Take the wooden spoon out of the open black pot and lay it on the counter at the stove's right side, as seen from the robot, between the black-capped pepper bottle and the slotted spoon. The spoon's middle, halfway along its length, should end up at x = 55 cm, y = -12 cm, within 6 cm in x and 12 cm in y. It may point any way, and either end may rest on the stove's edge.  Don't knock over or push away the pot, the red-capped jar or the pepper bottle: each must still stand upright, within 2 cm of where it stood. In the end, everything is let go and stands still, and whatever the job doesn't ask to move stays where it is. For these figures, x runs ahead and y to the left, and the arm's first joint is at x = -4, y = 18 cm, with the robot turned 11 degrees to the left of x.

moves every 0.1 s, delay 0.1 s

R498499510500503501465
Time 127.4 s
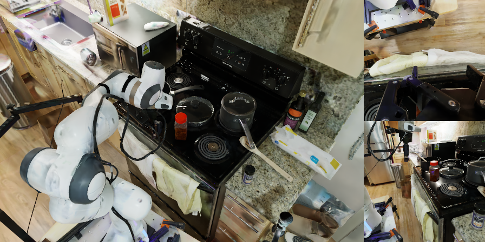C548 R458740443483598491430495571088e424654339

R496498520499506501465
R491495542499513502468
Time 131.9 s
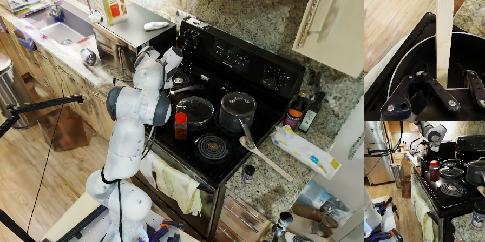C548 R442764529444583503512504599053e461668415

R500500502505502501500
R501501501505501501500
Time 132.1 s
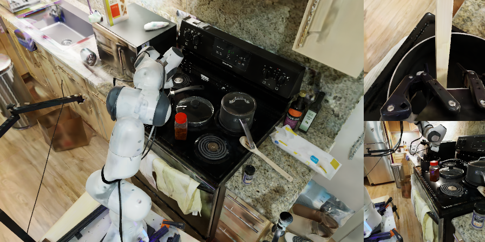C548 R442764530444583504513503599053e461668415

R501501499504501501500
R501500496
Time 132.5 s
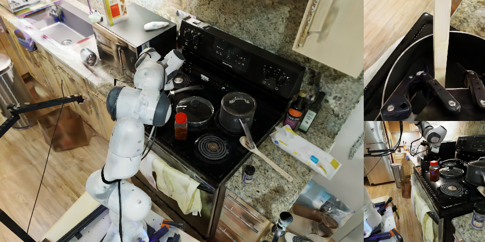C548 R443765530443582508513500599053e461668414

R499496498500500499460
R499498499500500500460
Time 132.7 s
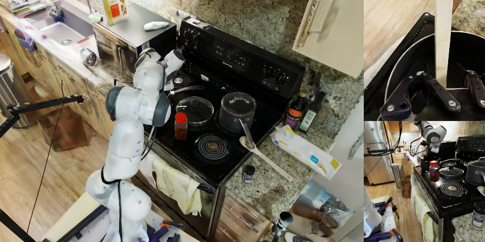C548 R442764529443582508513500599050e460667413

R499500500500500500460
R499501501499500500460
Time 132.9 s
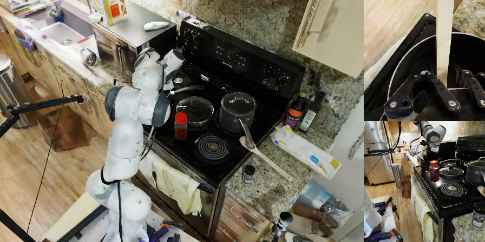C548 R442764529443582508513500599036e460666413

R500502502499500500469
R500501502500500500478
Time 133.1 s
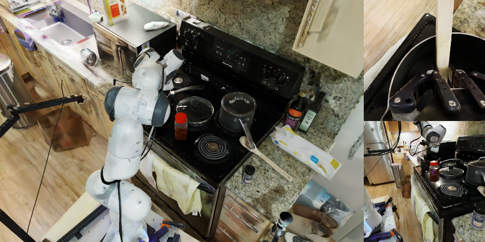C548 R442764529443582508513500599022e460666413

R500501502500500500479
R500501502500500500479
R500501502
R500501502
R500501502
R500501502
R500501502
R500501502
R500501502
R500501502
R500501502
R500501502
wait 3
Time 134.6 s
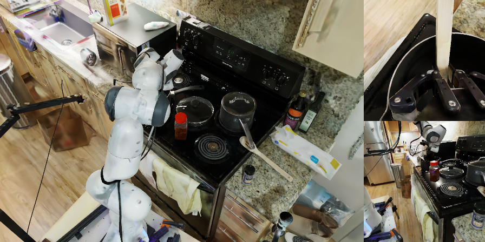C548 R442764529443582508513500599021e460666413

hold
hold
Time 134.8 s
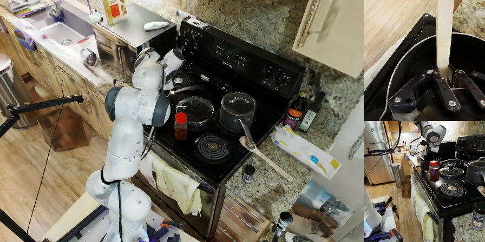C548 R442764529443582508513499599021e460667413

hold
hold
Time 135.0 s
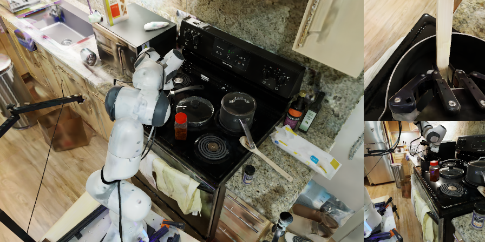C548 R442764530443582508513499599021e460667413

hold
R495491499499500498490
R491481500498500496490
R483462501498500493490
R477445500498500490490
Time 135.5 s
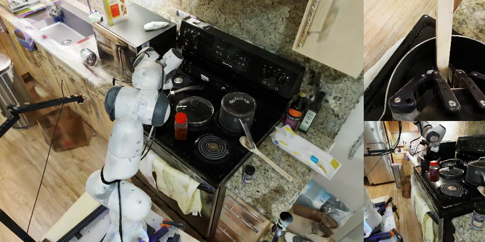C548 R441762531444583508514499599021e459667413

R477428494497500487490
R479418488497500485490
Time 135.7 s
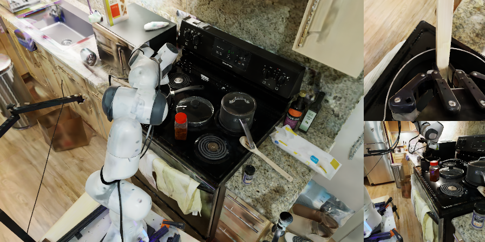C548 R436754533449586508513499599021e456665412

R498417474496501484490
R515421462496502483490
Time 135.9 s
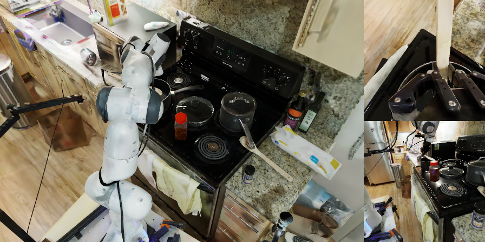C548 R433745533454588507513499599021e454663410

R542443448496505486490
R561462439496508489490
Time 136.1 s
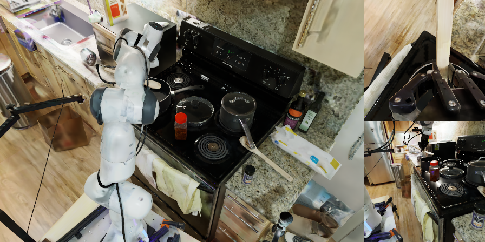C548 R434734529461592507514498599021e451660405

R573482431496509492490
R578496426496508494490
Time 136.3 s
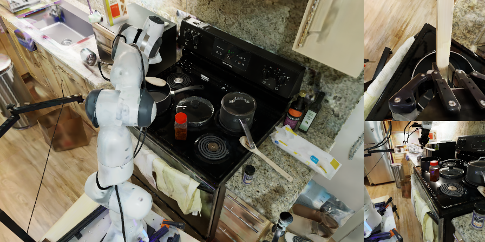C548 R445728522467594508519499598021e450656398

R577502423497506495490
R574503422497505496490
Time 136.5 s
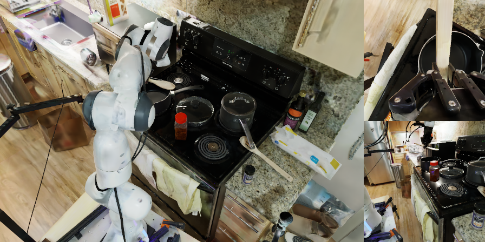C548 R454728516469595508523499597021e449654394

R571501421498505496490
R570499421498505496490
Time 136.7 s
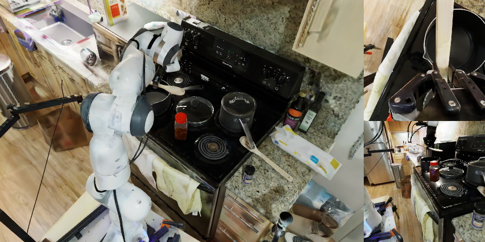C548 R467729508471595508526500596021e449652389

R569498421499504496490
R568498421499504496490
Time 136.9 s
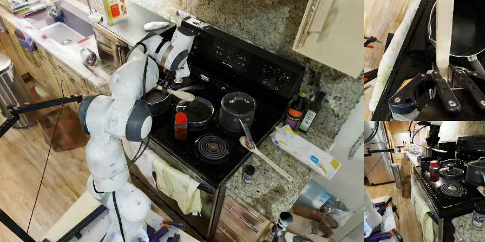C548 R479730499473596508530500595021e449651384

R567499420498504496490
R567499420498504496490
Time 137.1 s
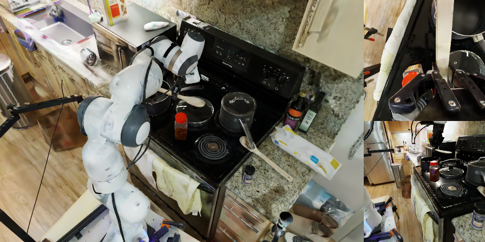C548 R491731490475596509533500594021e448650381

R566499420498504497490
R565498421499504497490
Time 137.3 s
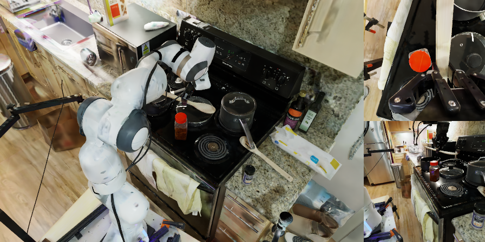C548 R503731481478597509537500593021e448649378

R564498420499504497490
R563497420498504497490
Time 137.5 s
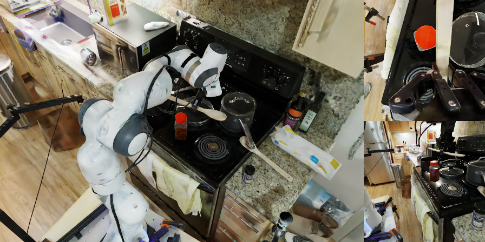C548 R514732471480598509540500592021e449649375

R562497420498504498490
R561497421498504498490
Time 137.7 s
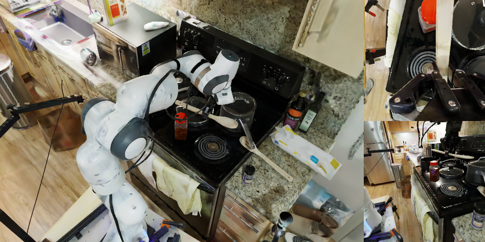C548 R529732458483598509544500590021e450649373

R560497422498503498490
R561497423498503498490
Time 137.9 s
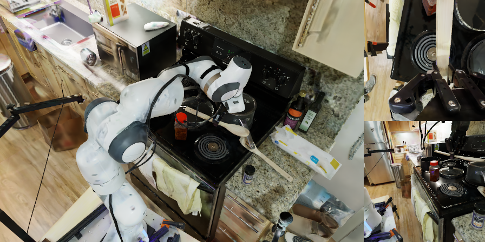C548 R539733446485598509547500588021e451649372

R563497425498503498490
R566497427498504498490
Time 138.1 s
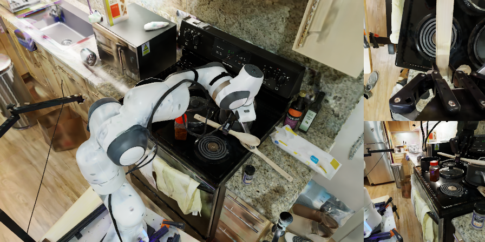C548 R546733438486599508549499587021e453649371

R568497428497504498490
R570497428497504498490
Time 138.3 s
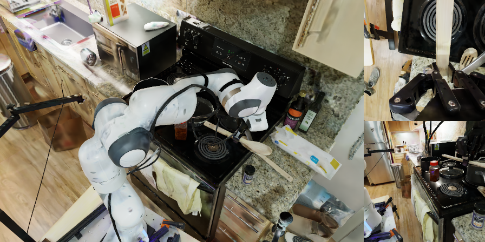C548 R556733427488599508552499585021e456650372

R572499429497504498490
R573500430497504499490
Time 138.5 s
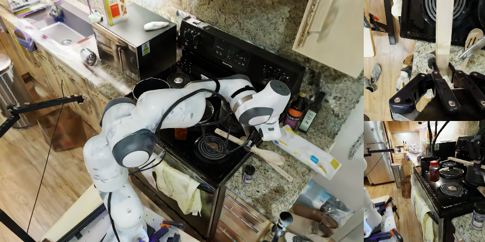C548 R570734414491599507556499583021e462651373

R575505433497505498490
R577508438497506498490
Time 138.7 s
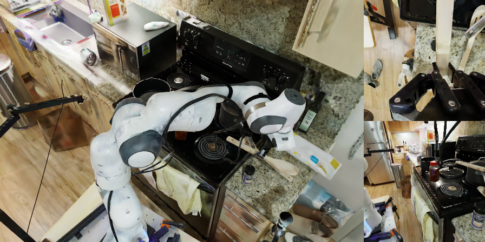C548 R578734406493600506558499581021e467653374

R579518450498505499490
R582525460
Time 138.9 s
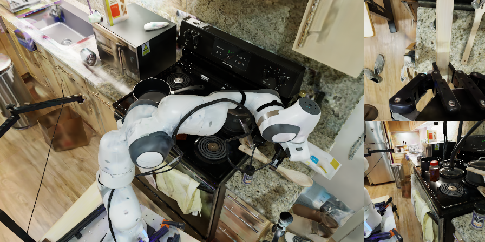C548 R589736396495600504561500579021e474656376

R578538481
R573547498501500502490
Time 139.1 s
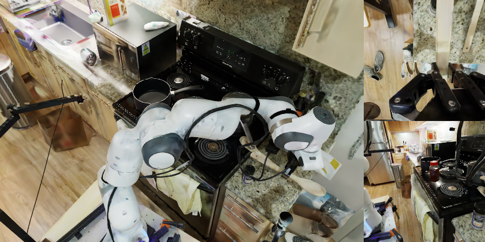C548 R600741390496600503564500577021e483661377

R557553517
R544555530501500502490
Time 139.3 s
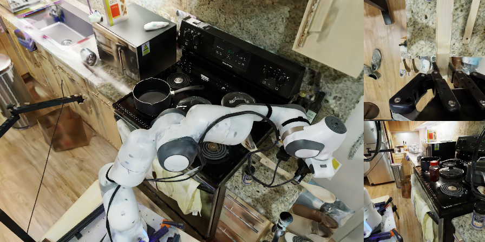C548 R611749389496600503564500576021e493669380

R524550538504500503490
R510544541506501504490
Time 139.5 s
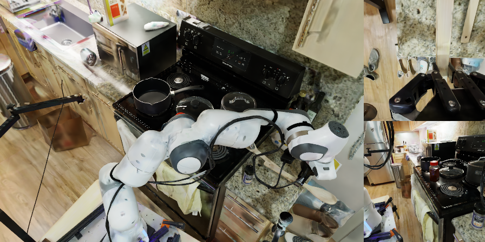C548 R616760394494600502564502577021e501677382

R495535540508501506490
R485529538510502507490
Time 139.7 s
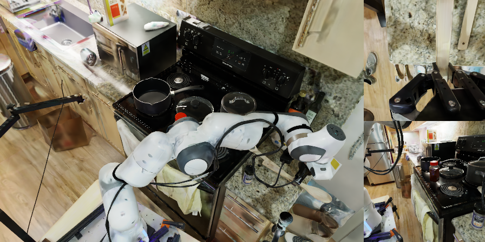C548 R616769400491599504563503577021e504682384

R476522536511502508490
R468519535511502509490
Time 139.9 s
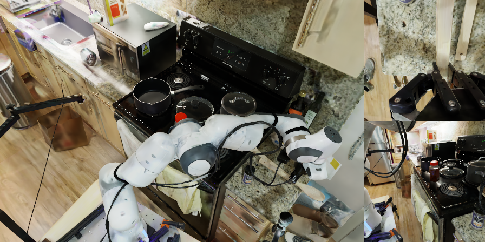C548 R614775406487599508563502577021e506685386

R461516532510502509490
R456514531510502509490
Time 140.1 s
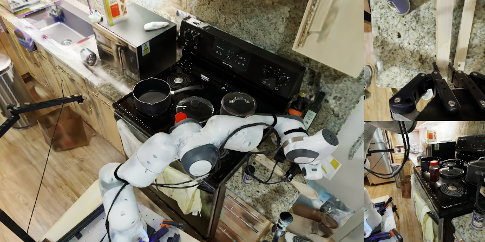C548 R611779412483598512563501577021e506686386

R456511528509502508490
R457508526509502507490
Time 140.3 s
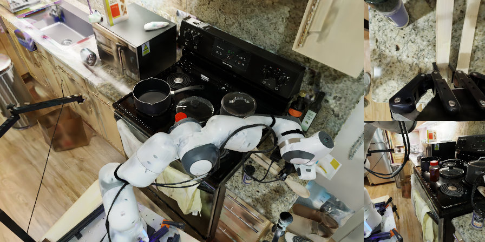C548 R606784417478596516563502577021e506686387

R464501519508502505490
R470496514507502504490
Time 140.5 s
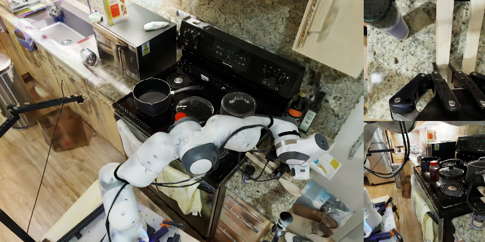C548 R600788422473594519563503577021e505685388

R479490507505502502490
R485487503504501500490
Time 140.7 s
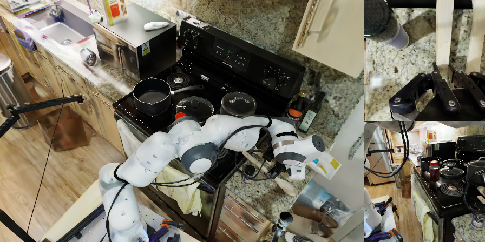C548 R597789423472594520564503577021e505685388

R489486501504501499490
R491485500503501499490
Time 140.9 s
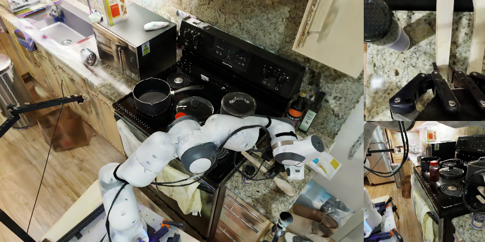C548 R596789423471594520564503577021e505685388

R491486500503501499490
R491487500503501499490
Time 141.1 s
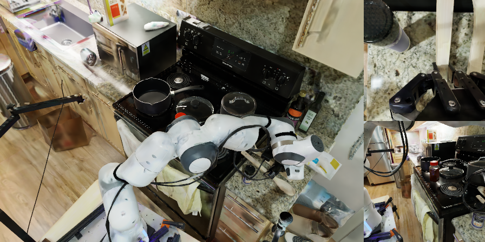C548 R596789423471594521564503577021e504684388

R491488500503501500490
R492492499
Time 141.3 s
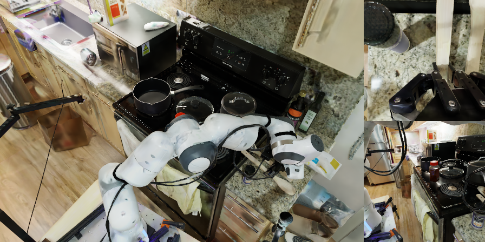C548 R596787424472594522564501577021e503683388

R494497498
R496502498
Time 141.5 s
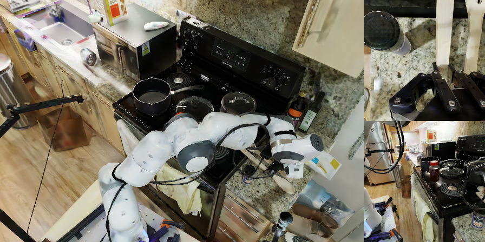C548 R595785424472593523565500576021e502681387

R499505498
R501504499
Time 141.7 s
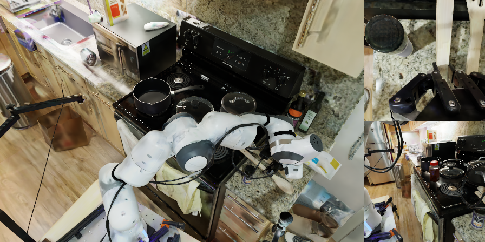C548 R593785423472593524565500576021e502680387

R503502500
R504501500
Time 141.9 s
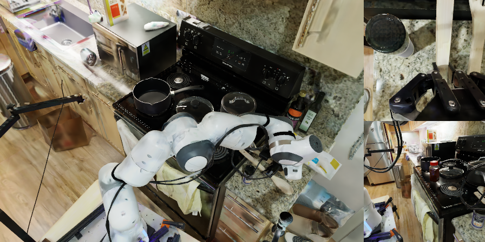C548 R593785423472593524565500576021e501680387

R504501500
R504501500
R504501500
R504501500
R504501500
R503501500
R503501500
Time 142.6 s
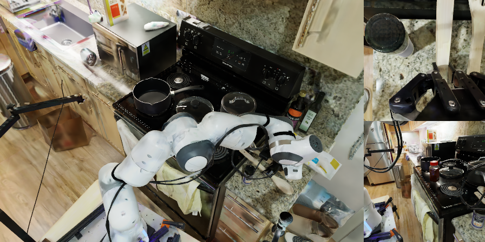C548 R594785423472593524565500576022e502680387

R502501500
hold
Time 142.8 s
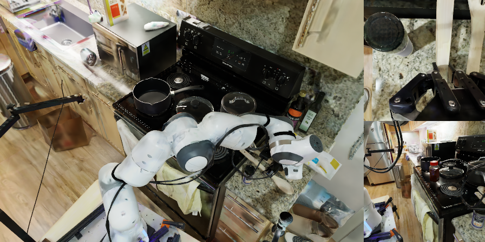C548 R594785423472593524564500576022e502680387

hold
hold
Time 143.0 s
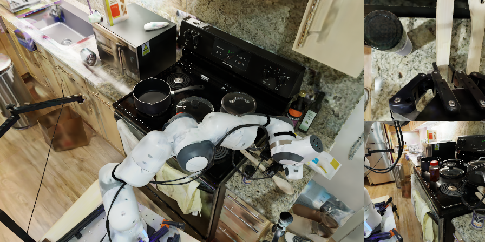C548 R594786423472593523564500576022e502681387

hold
R498499500
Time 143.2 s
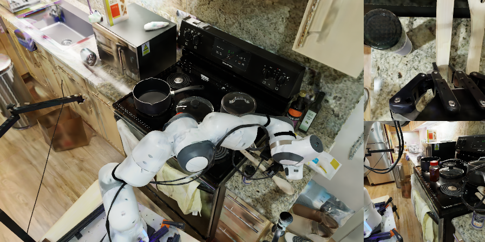C548 R595786423472593523564500576022e502681387

R498499500
R498502500
R498505500
R498507500
R498509500
R499510500
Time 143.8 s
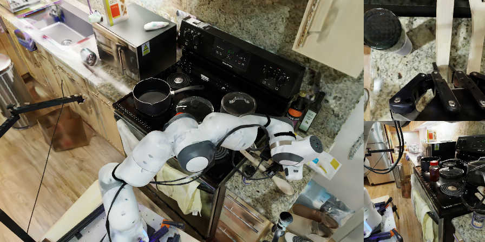C548 R594787423472593523565500576022e503681387

R500509500
R500510500
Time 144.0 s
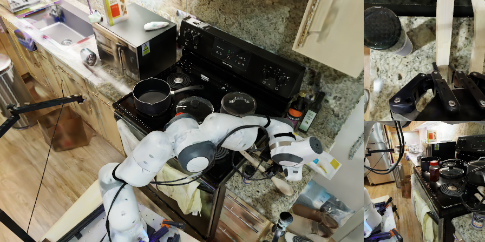C548 R594788423471593523565501576022e503682387

R501510500
R502510500
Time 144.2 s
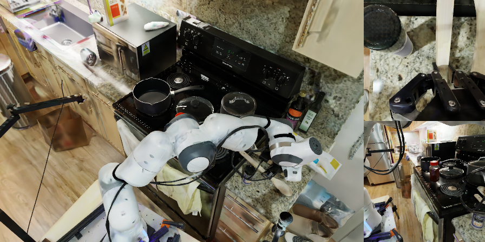C548 R594789423471593523565501576022e503682387

R503511500
R500500500500500500490
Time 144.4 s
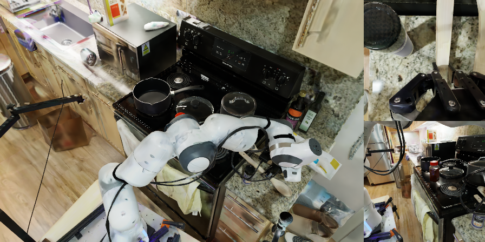C548 R593790423470593523564502576022e503683388

hold
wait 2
R500500500500500500531
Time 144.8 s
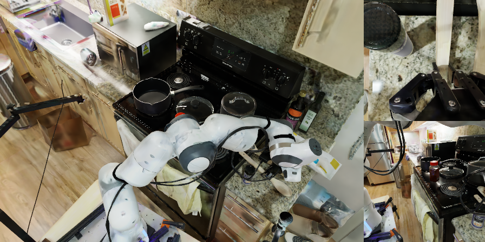C548 R593790423470593523564502576022e503683388

R500500500500500500531
R500500500500500500531
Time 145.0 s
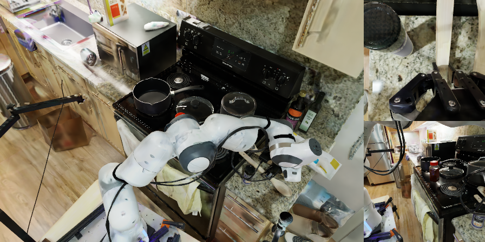C548 R593790423470593523564502576026e503683388

R500500500500500500523
R500500500500500500514
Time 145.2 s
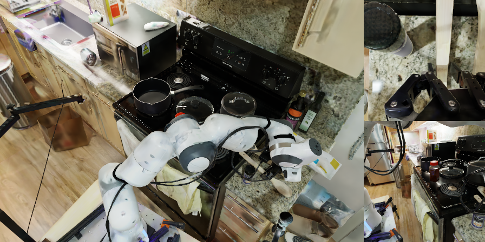C548 R593790423470593523564501576043e503683388

R500500500500500500505
hold
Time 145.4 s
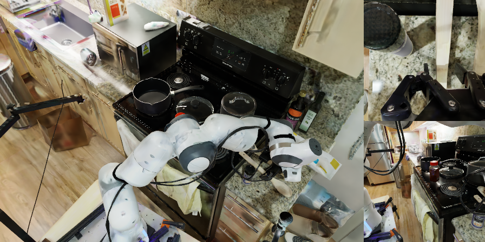C548 R593790423470593523564501576053e503683388

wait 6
R502492498
R504484496
R509466492
